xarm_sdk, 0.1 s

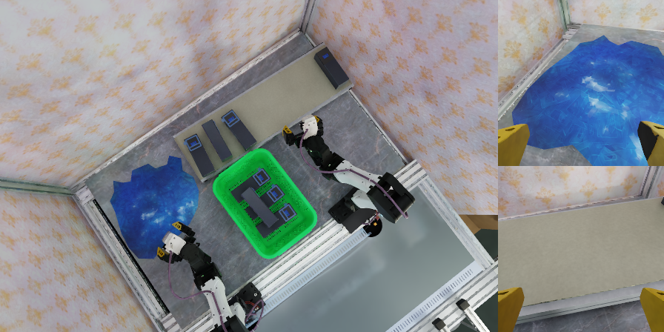R 368 -331 104, 87 -26 -42, -31 -95 -6, 93. L 366 319 104, 85 31 -43, 30 -95 -8, 89. Camera 241 35 1424, 10 -9 -99, -66 -75 0
right.set_servo_cartesian([367.5, -331.0, 103.8, -171.7, -65.2, -25.5])
right.set_gripper_position(850)
left.set_servo_cartesian([366.1, 318.9, 104.3, -169.1, -64.2, 7.7])
left.set_gripper_position(812)

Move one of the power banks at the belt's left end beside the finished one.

right.set_servo_cartesian([381.1, -302.9, 136.4, -176.0, -59.1, -19.7])
left.set_servo_cartesian([369.8, 314.9, 162.8, -172.5, -63.2, 9.9])
left.set_gripper_position(781)
